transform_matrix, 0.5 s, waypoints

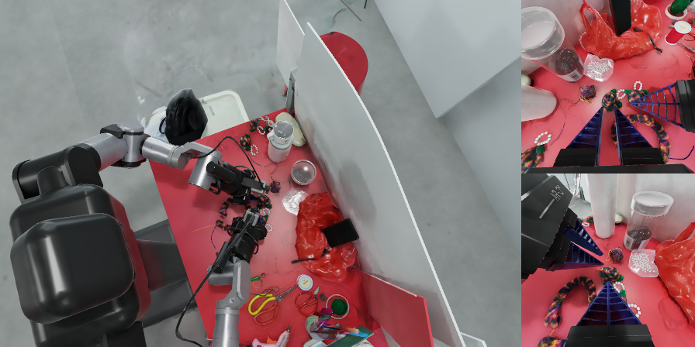R 407 18 86, 55 61 -57, 74 -67 0, 0. L 430 67 98, 48 -39 -79, -62 -78 0, 23. Camera 366 -113 1284, 8 21 -97, 93 -36 0
right matrix: 0.382 0.745 0.547 0.407 0.429 -0.667 0.609 0.018 0.819 0.002 -0.574 0.086; gripper: 0.000
left matrix: 0.615 -0.622 0.484 0.430 -0.488 -0.783 -0.387 0.067 0.619 0.002 -0.785 0.098; gripper: 0.023

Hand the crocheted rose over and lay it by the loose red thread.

right matrix: 0.383 0.744 0.547 0.407 0.429 -0.668 0.608 0.018 0.818 0.002 -0.575 0.086
left matrix: 0.615 -0.623 0.484 0.430 -0.487 -0.782 -0.388 0.067 0.620 0.003 -0.784 0.098; gripper: 0.012
